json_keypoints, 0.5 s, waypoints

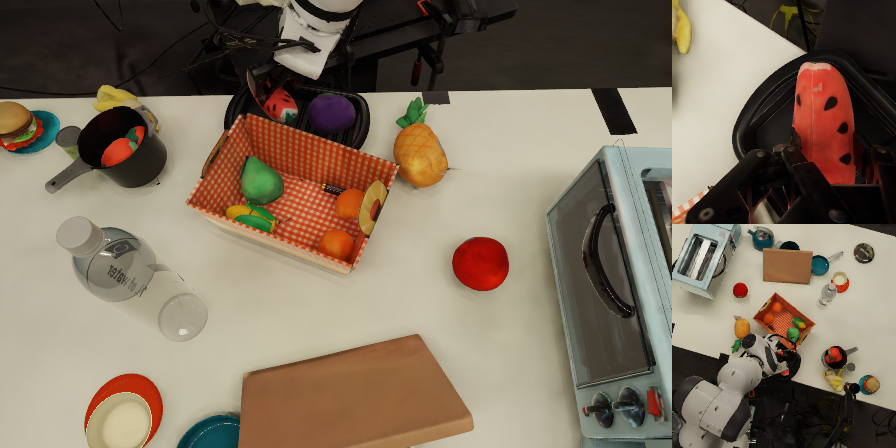R 265 -269 60, -27 -35 -90, -24 93 -29, 43. Camera 806 -366 631, -42 16 -89, 38 92 -2
{"arm": {"points": [297.0, -226.5, 167.7, 272.4, -298.0, 69.3, 257.3, -239.6, 50.9]}}

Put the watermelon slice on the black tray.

{"arm": {"points": [296.7, -229.4, 148.4, 268.9, -284.8, 45.0, 263.0, -263.2, 37.7]}}
